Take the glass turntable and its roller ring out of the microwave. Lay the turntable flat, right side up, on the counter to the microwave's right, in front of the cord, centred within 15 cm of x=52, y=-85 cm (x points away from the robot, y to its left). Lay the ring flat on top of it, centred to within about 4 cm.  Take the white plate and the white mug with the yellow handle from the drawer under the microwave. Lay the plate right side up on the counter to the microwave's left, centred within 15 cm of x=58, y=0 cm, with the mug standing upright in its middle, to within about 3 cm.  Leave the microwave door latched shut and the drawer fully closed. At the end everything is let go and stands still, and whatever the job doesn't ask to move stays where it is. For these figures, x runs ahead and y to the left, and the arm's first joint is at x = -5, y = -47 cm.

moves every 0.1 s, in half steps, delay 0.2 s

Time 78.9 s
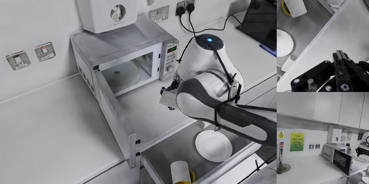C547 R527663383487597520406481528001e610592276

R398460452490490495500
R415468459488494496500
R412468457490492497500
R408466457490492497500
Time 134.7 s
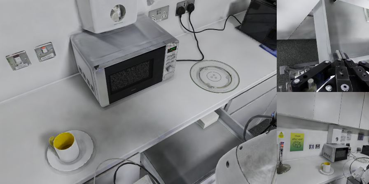C547 R519718326523575562578448534000e588584300

R589504500489506483500
R591502499489506481500
R599502496487506477500
R611506494484508474500
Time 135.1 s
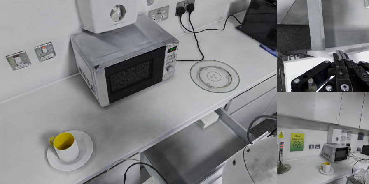C547 R529721322533578553575444536000e590584300

R602528499487508475500
R588548508488506479500
R566544512492504484500
R542562517494504489500
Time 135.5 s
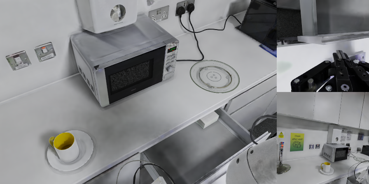C547 R541725320543578546570439538000e590584300

R522576524495504493500
R515568529
R510552533
R500534536
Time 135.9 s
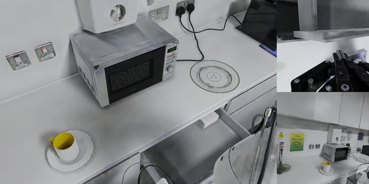C547 R544733321546578543568438540000e582584304

R489514540
R486504543
R480500556508498505500
R474498569514494510500
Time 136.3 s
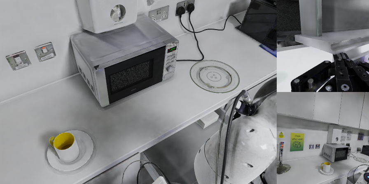C547 R542738324548578541567437539000e574586310

R464496588518490521500
R455496599519488529500
R452496607520486537500
R454494608519484542500
